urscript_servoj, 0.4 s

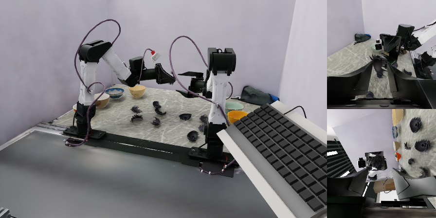R joints 13 94 35 52 -49 99, 327 -73 201, 45 89 -7, -24 4 -97, 79. L joints -30 101 47 61 41 -14, 339 -25 216, 32 -94 11, -94 -30 16, 46. Camera -875 -388 592, 87 30 -40, 32 -95 0
servoj([0.2277, 1.6394, 0.6145, 0.9019, -0.8609, 1.7272]) # right
rq_move(20) # right
servoj([-0.5292, 1.7542, 0.8223, 1.0712, 0.7194, -0.2451]) # left
rq_move(118) # left

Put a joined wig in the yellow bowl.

servoj([0.2445, 1.6660, 0.6506, 1.0175, -0.9008, 1.7982]) # right
rq_move(18) # right
rq_move(139) # left
